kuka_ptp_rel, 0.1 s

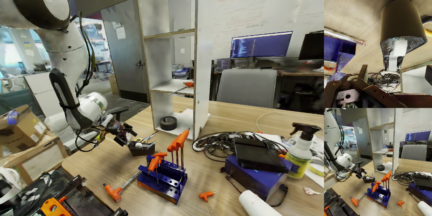R joints 20 41 11 -120 -79 124 154, 516 144 97, 38 -61 -69, 84 54 -2, 82. Camera 134 -344 553, 73 54 -42, 56 -82 -8

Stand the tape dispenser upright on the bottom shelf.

PTP_REL {A1 -0.15, A2 0.96, A3 -0.59, A4 0.65, A5 -0.75, A6 0.52, A7 0.24}
GRIP(81.2)
